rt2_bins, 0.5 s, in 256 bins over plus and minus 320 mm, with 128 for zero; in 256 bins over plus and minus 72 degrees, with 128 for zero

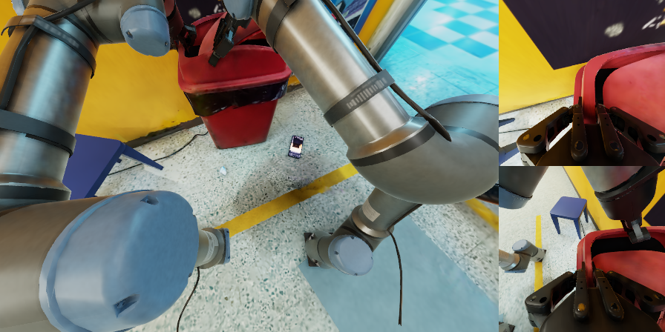R 539 142 523, -14 63 -77, 99 17 -5, 13. L 660 274 493, 56 13 -82, 21 -98 -2, 22. Camera 65 30 764, 43 0 -90, 0 -100 0

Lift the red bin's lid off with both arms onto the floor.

0 122 112 147 127 128 126 255 124 111 147 128 128 126 255
